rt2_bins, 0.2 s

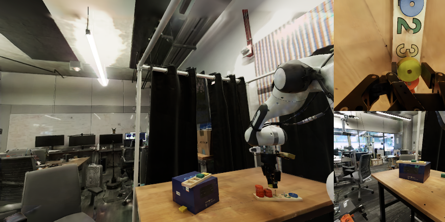R 448 -332 69, -2 1 -100, -86 51 2, 36. Camera -57 508 389, 90 -40 15, -40 -92 -5

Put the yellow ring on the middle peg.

0 126 128 126 128 128 128 253
